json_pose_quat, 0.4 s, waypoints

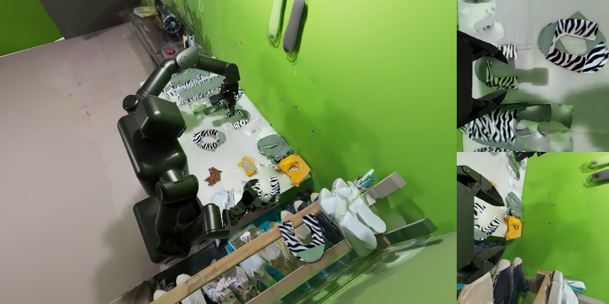R 371 -336 220, 92 26 -28, 26 -96 -2, 94. L 500 257 51, 0 1 -100, 5 100 1, 67. Camera 16 -601 1225, 25 44 -86, 87 -49 0
{"right": {"position": [0.371, -0.336, 0.220], "rotation": [0.086, -0.794, -0.102, -0.592], "gripper": 0.094}, "left": {"position": [0.500, 0.257, 0.051], "rotation": [0.001, 0.023, 1.000, 0.006], "gripper": 0.067}}

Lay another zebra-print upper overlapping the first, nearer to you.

{"left": {"position": [0.376, 0.175, 0.055], "rotation": [-0.001, 0.116, 0.993, -0.002], "gripper": 0.068}}
